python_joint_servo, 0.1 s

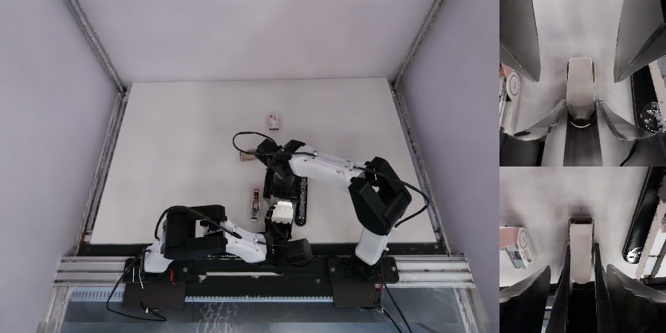R joints 45 102 71 -56 3 53, 202 -71 66, 8 1 -100, -12 -99 -2, 51. L joints -87 120 58 1 -69 -58, 172 -68 21, 95 -11 -30, -12 -99 0, 26. Camera -167 -6 957, 49 3 -87, 0 -100 -3
right.servo_j([0.791, 1.775, 1.235, -0.972, 0.045, 0.917])
right.gripper.move(0.051)
left.servo_j([-1.513, 2.091, 1.015, 0.021, -1.212, -1.020])
left.gripper.move(0.026)

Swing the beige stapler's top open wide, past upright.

right.servo_j([0.813, 1.794, 1.184, -0.934, 0.040, 0.948])
right.gripper.move(0.050)
left.servo_j([-1.512, 2.093, 1.020, 0.008, -1.214, -1.019])
left.gripper.move(0.000)
